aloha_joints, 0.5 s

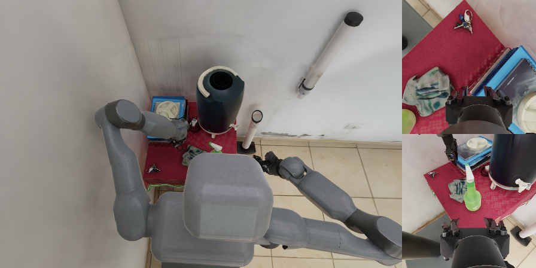R joints 10 -8 -67 130 61 -31 -23, 325 -193 205, 28 54 -79, 83 -55 -9, 66. L joints -51 -73 124 -98 55 -33 21, 480 189 109, 16 17 -97, 68 69 23, 43. Camera -43 2 1305, 44 3 -90, 5 -100 0
[-0.883, -1.266, 2.157, -1.712, 0.955, -0.583, 0.361, 0.49, 0.181, -0.134, -1.172, 2.271, 1.067, -0.534, -0.398, 0.74]

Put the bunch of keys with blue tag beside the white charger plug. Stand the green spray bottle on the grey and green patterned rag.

[-0.909, -1.266, 2.258, -1.772, 1.026, -0.593, 0.272, 0.49, 0.075, -0.011, -1.315, 2.276, 1.081, -0.273, -0.098, 0.72]
